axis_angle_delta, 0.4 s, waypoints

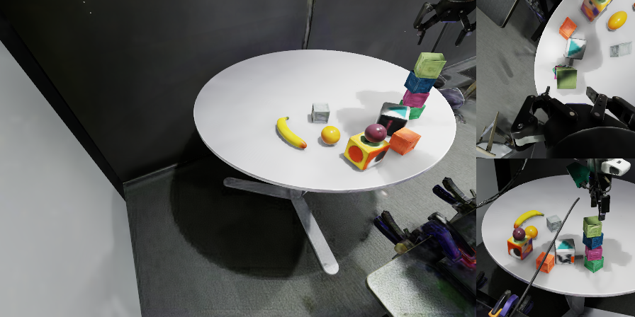R 546 -260 242, -1 -3 -100, 74 67 -3, 88. Camera 147 537 533, 66 -24 -71, -42 -90 -8

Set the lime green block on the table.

position: -1.1 1.0 -0.2; rotation: 0.65 -0.26 0.71 2.0; gripper: 8.8
